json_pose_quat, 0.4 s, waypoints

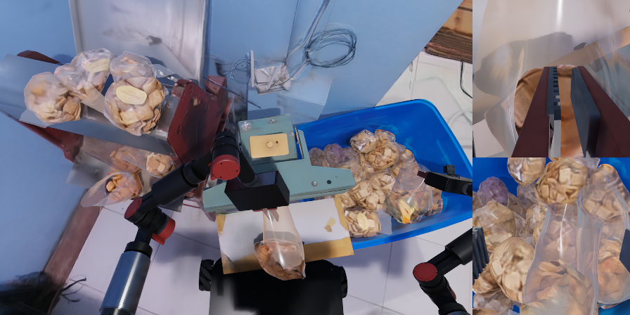R 538 -529 -102, 52 8 -85, -8 -99 -15, 70. L 339 57 99, -40 -43 -81, 5 -89 44, 8. Camera 211 132 895, 35 4 -94, 4 -100 -3
{"right": {"position": [0.538, -0.529, -0.102], "rotation": [0.061, -0.960, 0.061, -0.268], "gripper": 0.070}, "left": {"position": [0.339, 0.057, 0.099], "rotation": [0.229, 0.952, -0.020, -0.203], "gripper": 0.008}}

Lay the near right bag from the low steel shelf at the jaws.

{"left": {"position": [0.339, 0.058, 0.094], "rotation": [0.227, 0.951, -0.021, -0.207], "gripper": 0.004}}
